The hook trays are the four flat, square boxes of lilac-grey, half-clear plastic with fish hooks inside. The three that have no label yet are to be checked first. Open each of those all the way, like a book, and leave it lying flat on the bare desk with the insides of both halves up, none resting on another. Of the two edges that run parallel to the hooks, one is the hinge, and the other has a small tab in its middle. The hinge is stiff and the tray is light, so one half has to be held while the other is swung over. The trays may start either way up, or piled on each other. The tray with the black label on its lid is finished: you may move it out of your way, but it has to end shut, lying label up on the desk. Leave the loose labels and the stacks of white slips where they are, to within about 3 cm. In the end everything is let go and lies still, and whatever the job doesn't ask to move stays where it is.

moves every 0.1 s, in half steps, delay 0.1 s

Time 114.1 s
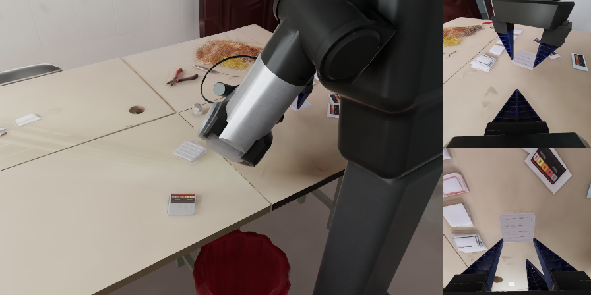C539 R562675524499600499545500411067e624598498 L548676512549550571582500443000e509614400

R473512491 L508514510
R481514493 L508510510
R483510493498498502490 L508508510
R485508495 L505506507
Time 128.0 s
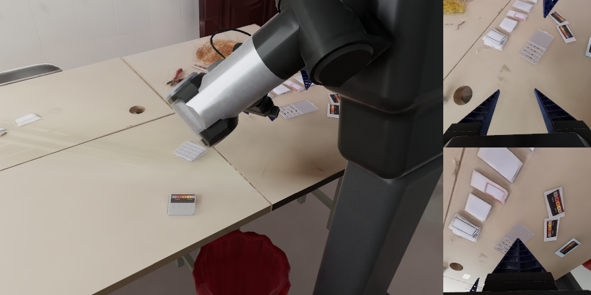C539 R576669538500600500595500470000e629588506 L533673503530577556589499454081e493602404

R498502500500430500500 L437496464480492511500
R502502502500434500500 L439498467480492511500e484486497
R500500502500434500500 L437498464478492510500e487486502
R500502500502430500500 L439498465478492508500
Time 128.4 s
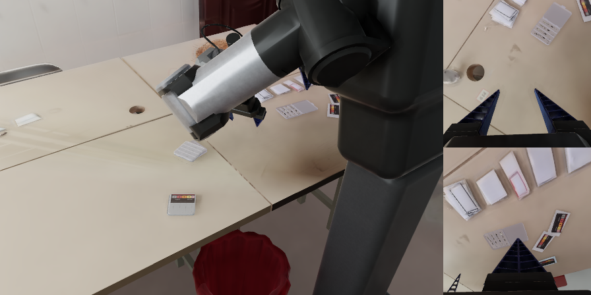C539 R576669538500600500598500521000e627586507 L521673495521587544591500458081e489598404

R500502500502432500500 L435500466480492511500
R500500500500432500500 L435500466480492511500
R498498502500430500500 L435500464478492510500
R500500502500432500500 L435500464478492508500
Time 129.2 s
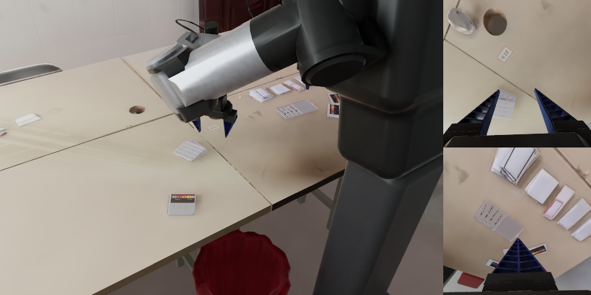C539 R576669538500600500531500595000e627583508 L496673480506599516595500468081e485590408

R500502500500430500500 L434500460476492508500
R498500500500432500500e509504497 L438500462476492508500e504494521
R487498483499462516500e540514495 L463502479485448503500e512510512
R474500461494492533500 L491500496496402499500
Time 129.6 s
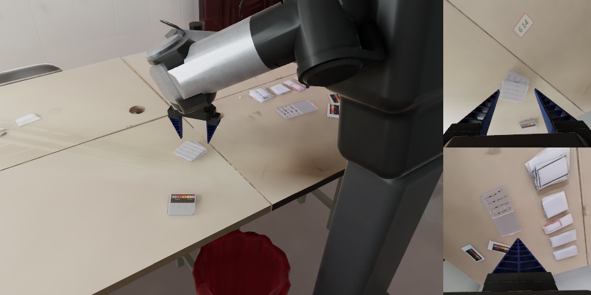C539 R575668538498600500484500599000e630583508 L484673472500600501598500479081e485588411

R474500453493500539500 L500502498500390498500
R469498448493500539500 L498502498500392500500
R467498445493500537500 L498502498500392500500
R467498447493500537500 L500502498500392500500
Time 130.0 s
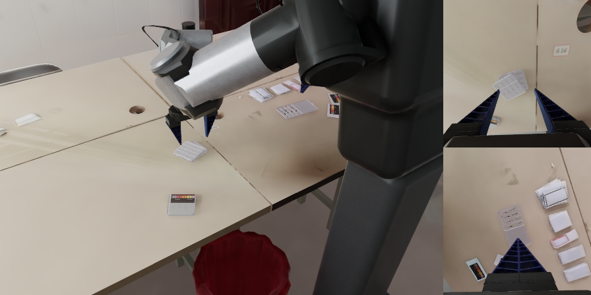C539 R569668529471596495483500598000e644587505 L483673472500600500583500555081e487592411

R467498447491500537500 L501502496500392500500
R469498448491500539500 L502500498500392498500
R469500448493500539500 L500500498500392498500
R471500448493500537500 L500500500500392498500
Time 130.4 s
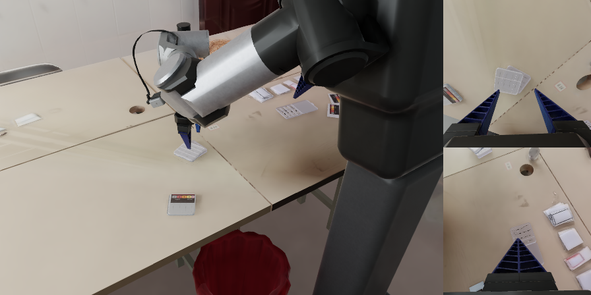C539 R561667519445583491482500598000e655591499 L483673472500600500516500599081e489596409

R470500450492500533500 L502502498500402500500
R473500459493502529500 L502502498500418500500
R480500466494502523500e515528462 L504500499500434498500
R489500480496500513500 L500500500500464498500
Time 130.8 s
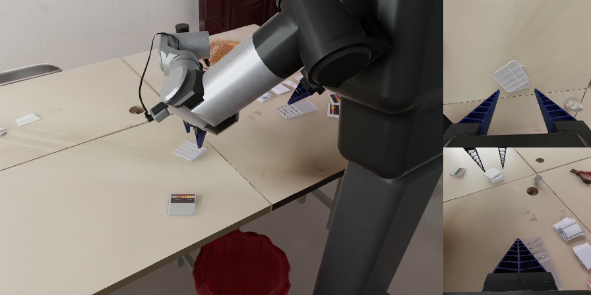C539 R555666511428568487482499598000e661596491 L484673472500600500450500587081e492600407

R491500484498502512500 L500500500500472500500
R488500486498502512500 L500500498500464500500
R490502478496500511500 L503502496500468500500
R490500488498500510500 L500502498500474500500
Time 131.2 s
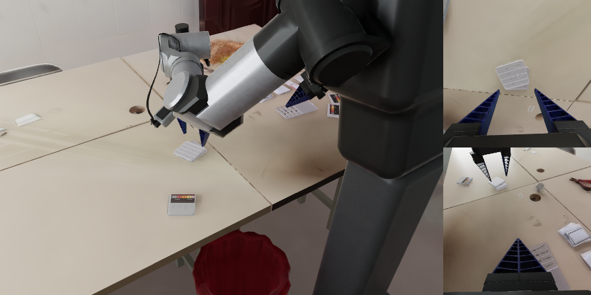C539 R553666507422561486482499598000e662600486 L484673472500600500430500572081e494601407

R494502489497502508500 L500500498500476500500e492496497
R494500489497502508500 L500500498500478500500e491492496
R494502489499500508500 L498500500500480500500
R494502489499500508500 L500500502500480500500
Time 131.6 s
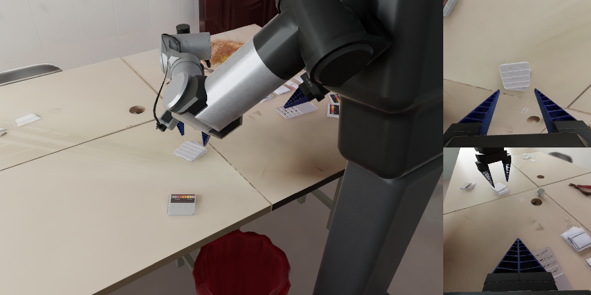C539 R551666505419556485482499598000e662601484 L484673472500600500419500558081e493601406

R495502493e502500498 L500500500500486500500
R498502498e502496502
hold
hold
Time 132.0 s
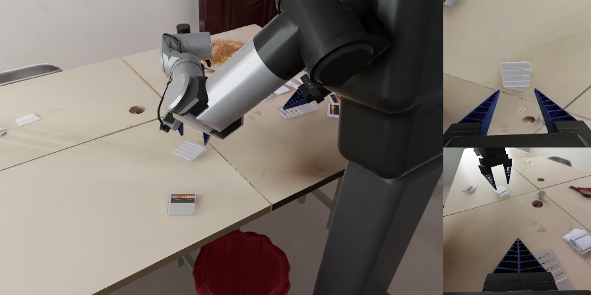C539 R551666504417554485482500598000e663602483 L484673472500600500415500552081e494602406

hold
L500506498
L500510498
L498512498
L499514496
L501514496
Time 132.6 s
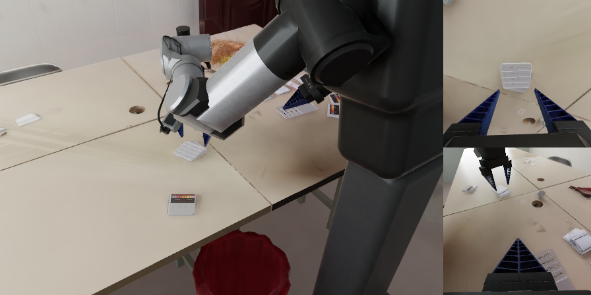C539 R551666504417554485482500598000e663602483 L484675472500600501414500552081e494602406

L501514496e492492499
L501514496e490492498
L497512495
L500512498
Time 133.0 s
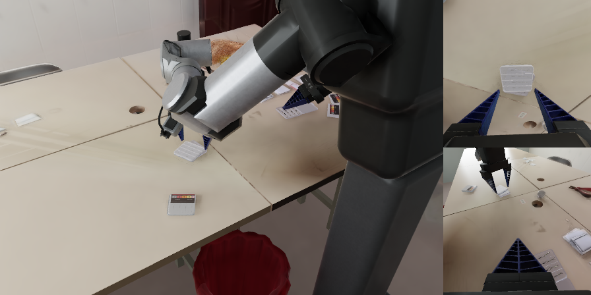C539 R551666504417554485482500598000e663602483 L484677472500600501415500552081e493602405

L498512498
L499512496
L500512498
L500514498
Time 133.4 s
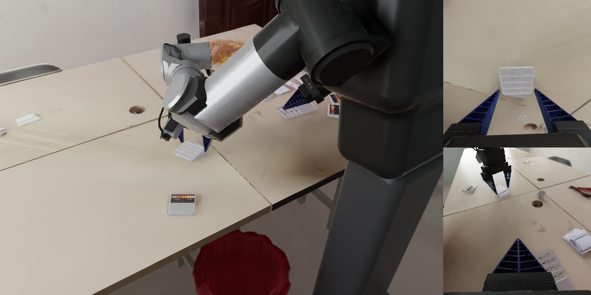C539 R551666504417554485482500598000e663602483 L484679471500600501414500552081e494602405

L500514498
L498512498
L500510498
L500508498
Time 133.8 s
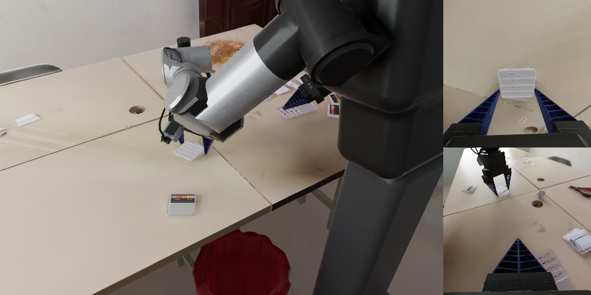C539 R551666504417554485482500598000e663602483 L484682471500600501414500552081e494602405

L500508498
L500510498
L500500500
hold
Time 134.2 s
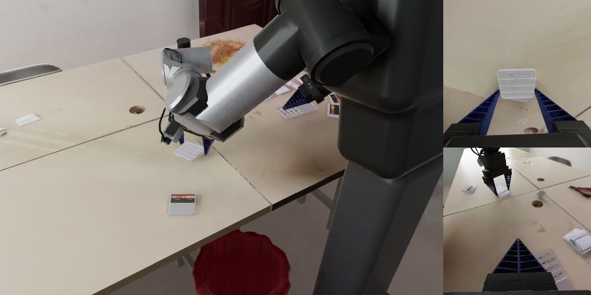C539 R551666504417554485482500598000e663602483 L484682471500600501415500552081e494603405

L500498500
hold
L500486500
L500470500
L498476502
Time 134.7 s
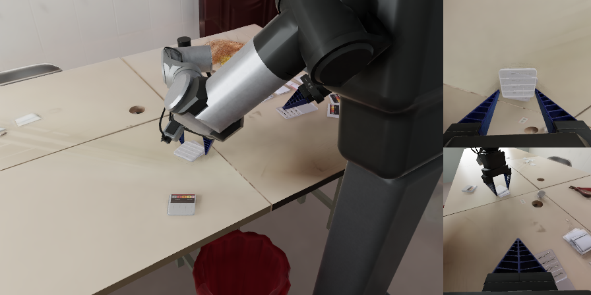C539 R551666504417554485482500598000e663602483 L484680471500600500415500552081e494602405

L498492502
hold
hold
L500500500500500500472
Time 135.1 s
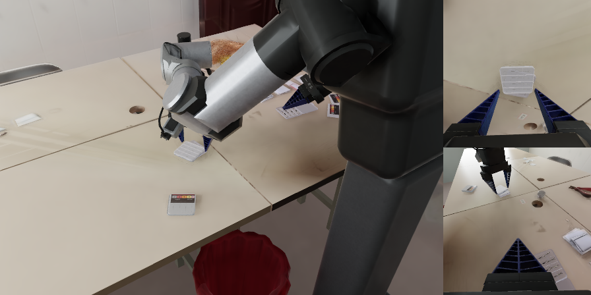C539 R551666504417554485482500598000e663602483 L484678471500600500415500552081e493602405

L500500500500500500472
L500500500500500500484
L500500500500500500487
L500500500500500500487
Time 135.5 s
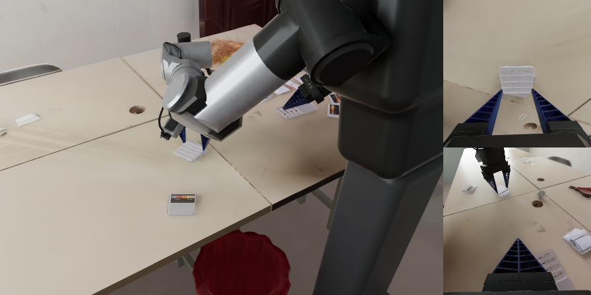C539 R551666504417554485482500598000e663602483 L484678471500600500415500552067e493602405

L500500500500502500487
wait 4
R482502474 L500486500
R466504449500500502500 L500472500
R470498452 L500476502
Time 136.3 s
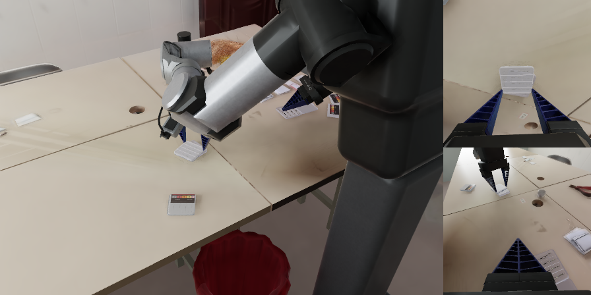C539 R549667502417554486483499599000e662602483 L484677471500600500415500553067e493602405

R474502455 L511482494502504500490
R466504449 L524482482500510498490
R462502438497500504500 L524484482500512498490e484492477
R464502443 L526492480502514498490e484492475
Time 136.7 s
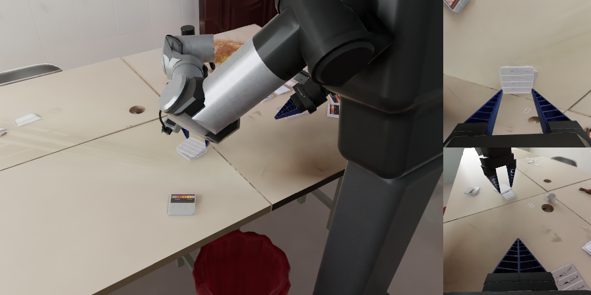C539 R542667492417553486483499599000e659606480 L487673469501600500417501556067e492601402

R462504438e479520480 L532498477502514500490
R464500443e479520480 L534502478500512498490
R463500445499498504500 L531500477500512498490
R462502440 L531500473502514500490
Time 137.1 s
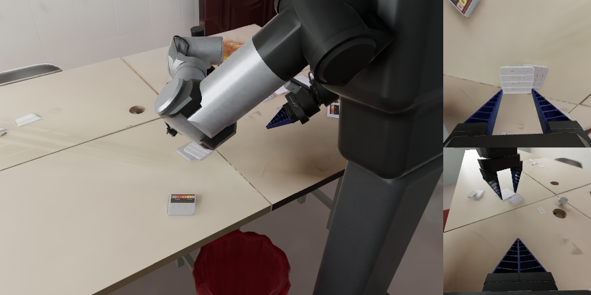C539 R535668481416552486483499599000e655610475 L493672465502600502423500564067e490601397

R467504443 L533500475502514500490e488492476
R463504445 L531506477500514498490e487490479
R460508442 L528508479500514498490
R465510447498500502500 L530510479500512498490
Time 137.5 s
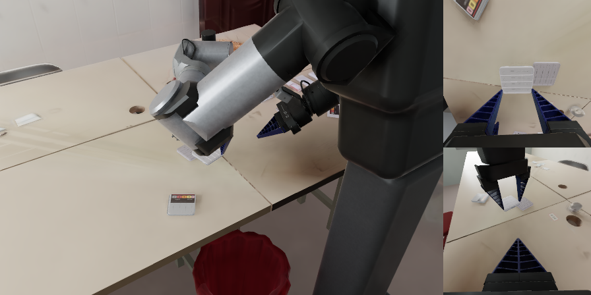C539 R527669470415551486483499599000e649615467 L499673460503600502430500571067e489600392

R461520458 L519524487502512498490
R453526465 L507534493502512498490
R455524470498498502500 L501536492500510500490
R474514485 L503522496498506500490
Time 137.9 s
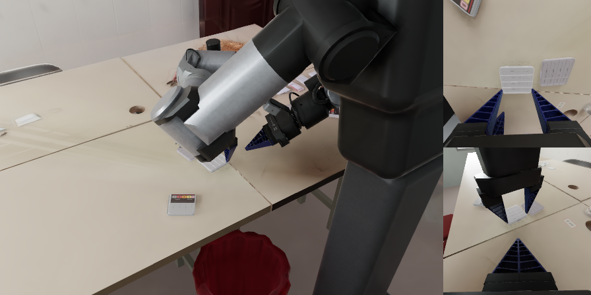C539 R519673462415550485483500599000e642619461 L502677458504600504436500577067e490601390

R479514494 L502510498
R475516493
R475516493
R480514496
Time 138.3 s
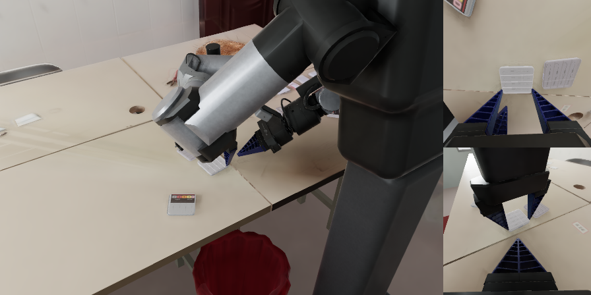C539 R514677460415550485483501598000e636619461 L503679458504600503438500578067e490602390

R482510497e484496520
R486508498e488496522
R492508501
R492508499
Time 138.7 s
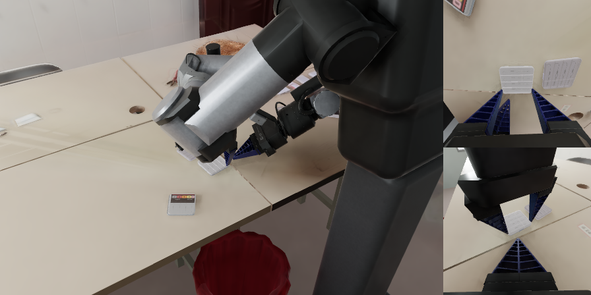C539 R511679459415550485482501598000e633619463 L503680458504600503438500578067e490602390

R488504498
R489504496500500502500
R492504499
R496502499e496496513
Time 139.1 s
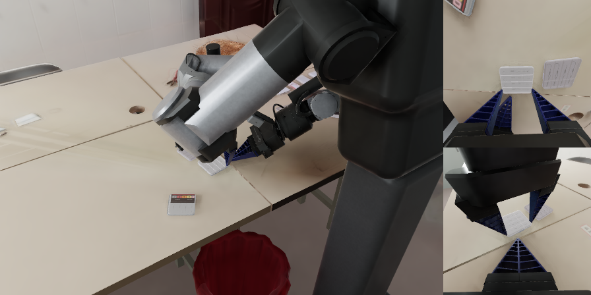C539 R509680459415550485483501598000e631619464 L503680458504600503438500578067e490602390

R496498499e498496514
hold
hold
hold
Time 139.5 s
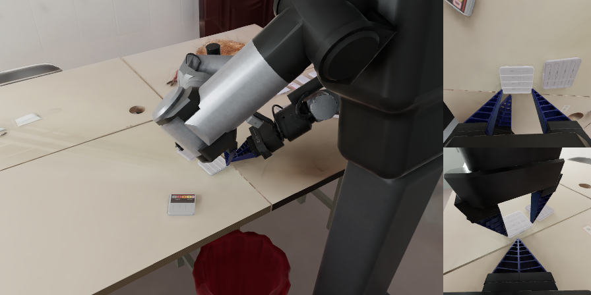C539 R509680458414549484483501598000e630619465 L503680458504600503438500578067e490602390

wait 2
R496500497
R493500495
R491498492
R493498495
R491498494
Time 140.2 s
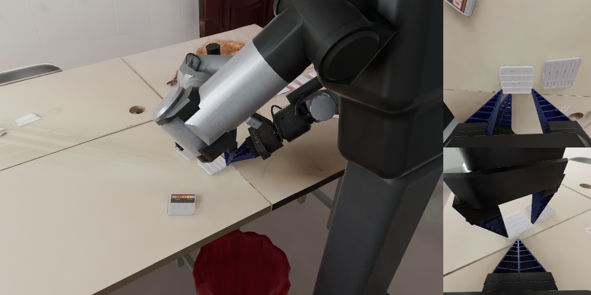C539 R508680458415550485483500598000e629619464 L503680458504600503438500578067e490602390

R491498492
R491498492
R489498492e492498509
R490496490e490496510
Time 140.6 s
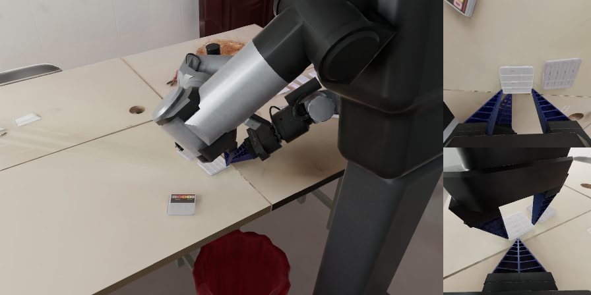C539 R507681457415550485483501599000e628619464 L502680458504600502438501578067e490602390

R500500500500500500500 L500500500
R500500500 L500500500
hold
R496498497
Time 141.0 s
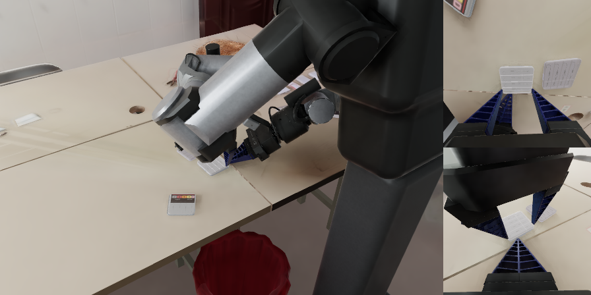C539 R507681458415550485483501599000e628618465 L502680458504600503438500578067e490602390

R497498495
R495498493
R495498493 L498494498510500488490
R497498495 L498486498519500475490
R497498495 L496482497523498472490
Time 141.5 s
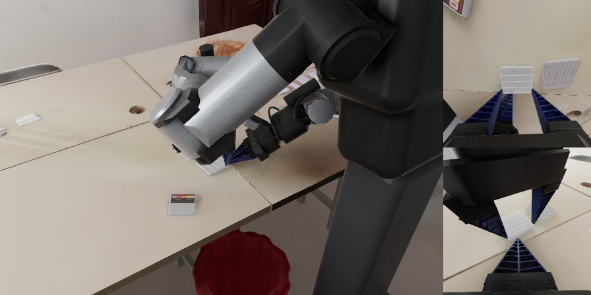C539 R506681458415550485483501599000e627618465 L502679458510599507438501579067e489601386

R497498495 L496482497523498472490
R497498495 L495484495524498470490
R499498496e497496516 L495486495524498470490
R502498500e502494521 L496492497513496482490
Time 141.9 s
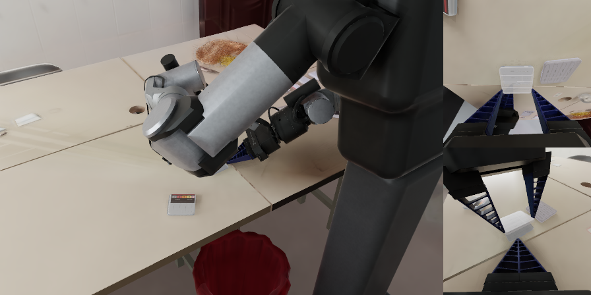C539 R506681457415550486484501599000e627618465 L501675457531592524439500579067e489599376

R508498503 L500498500503498494490
R506490503
R502482502
R494486497
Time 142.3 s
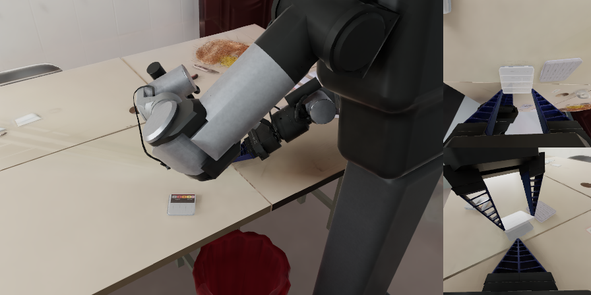C539 R507680457415550485483501599000e628618468 L501674457535589528438500578067e489599374

R493496495
R489500492
R493502495
R493502495
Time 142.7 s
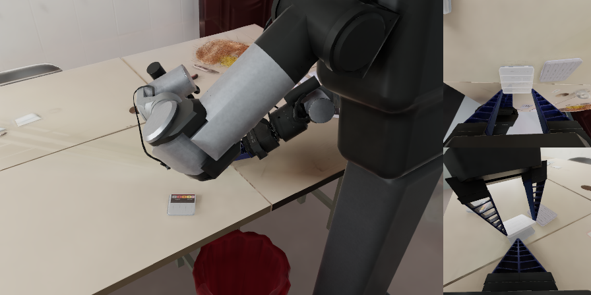C539 R505679456415550485483501599000e627618467 L501674457535589528438500578067e489599374

R491500494e490496508
R493500495e490496510
hold
hold
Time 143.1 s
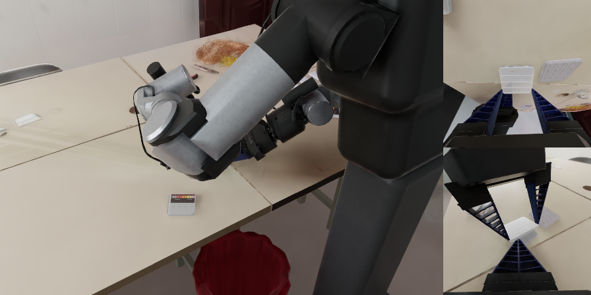C539 R503678455415550485483501599000e625618467 L501674457535589528438500578067e489599374

hold
hold
R498504500502500500508 L500500500500500500508
R494506497
R491506492502500500500
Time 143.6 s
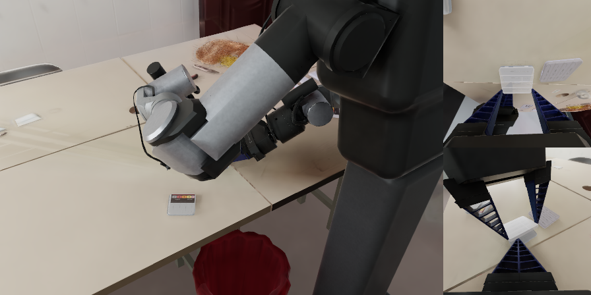C539 R503679455415550485484501599000e625618467 L501674457535589528438500578067e489599374

R492506490
R495506493
R498508498
R500510498e494496511
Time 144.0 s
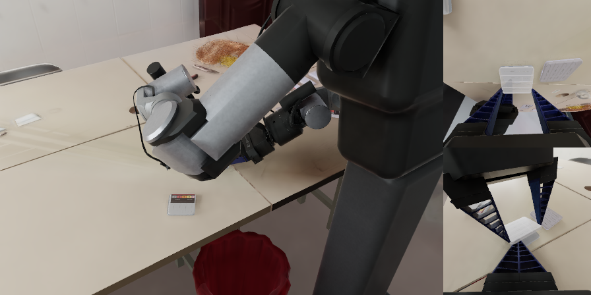C539 R502680454415550486484500599000e623618466 L501674457535589528438500578067e489599374

R500500500
R500500500500500500500
hold
hold
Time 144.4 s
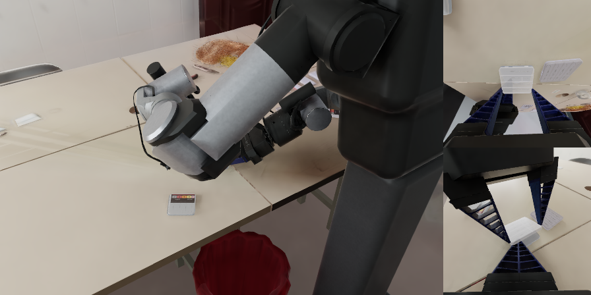C539 R502680454414550486484500599000e623617467 L501674457535589528438500578067e489599374

L495492495
R500504498 L489484492
R500504500 L484482489
R502504500 L486484489
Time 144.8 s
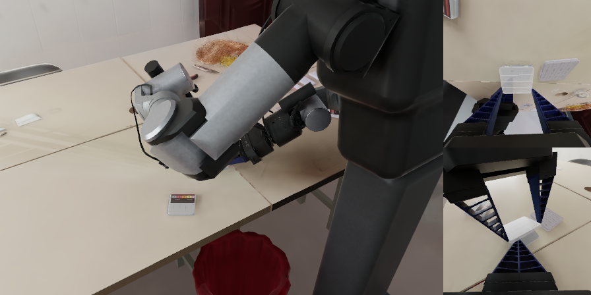C539 R501680454414549486484500599000e622617467 L500672456536589528438501578068e488598373

R504504501 L487486492500500500508
R504504501 L493492495
R502504500 L493496495
R502504500 L491494494
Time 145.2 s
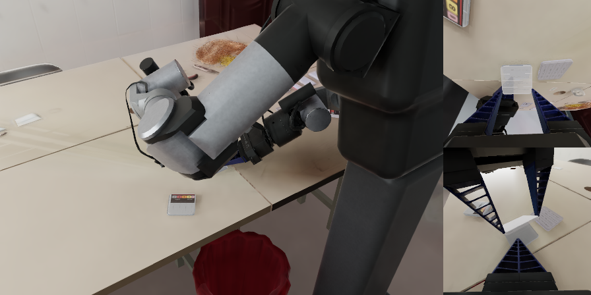C539 R501680454414549486484500599000e622617467 L498670454536589527438501579068e487596372

L489494492
L489494492
L489494492
Re498496512 L492496497
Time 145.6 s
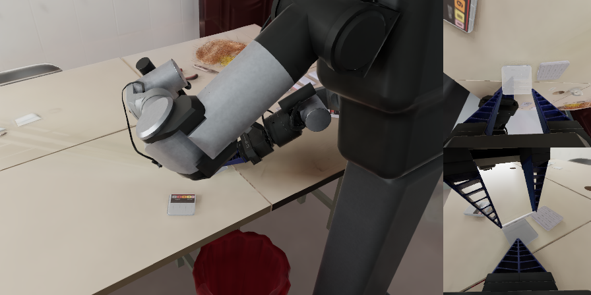C539 R501680454414549486484500599000e622617467 L497669453536589528438501579068e487595371

Re498496512 L496498499
hold
hold
hold
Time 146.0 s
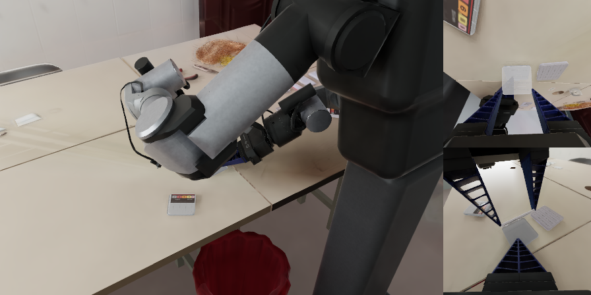C539 R501680454414549486484500599000e622617468 L496669453536589527438501579068e487595371

R502500500500500500490 L505498505492498511514
L510498510486498520514
L526496523483504525509
L531498530479504527500
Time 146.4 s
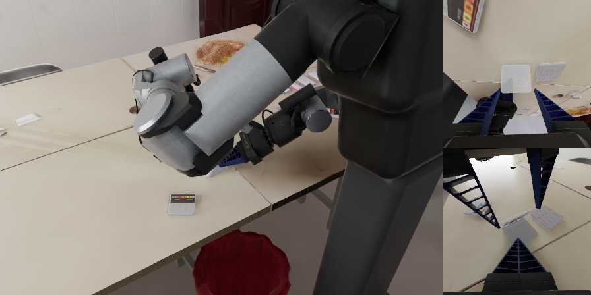C539 R501681454414549486484500599000e622617468 L497669454526594521436500577080e486595374

L518500538479504527500
L493504537479502527500
L464498506484502523500
L448490474487502518500
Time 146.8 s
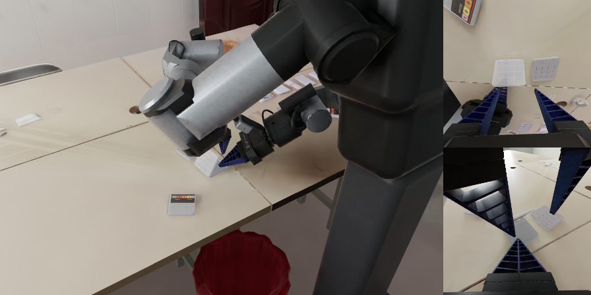C539 R501681454414549486484500599000e622617468 L498669460508599506437500578081e485596388

L459494470490500510500
L465502471495500505500
L452510461
Re498496512 L449514456497498504500
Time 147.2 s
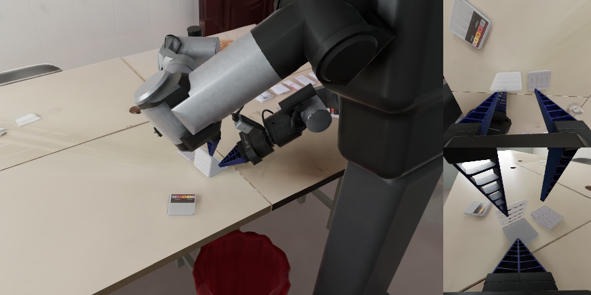C539 R501681454414549486484500599000e622617468 L489669454501600501438500579081e483593388

Re498494514 L458530464
L461548467
L472538473
L483536481
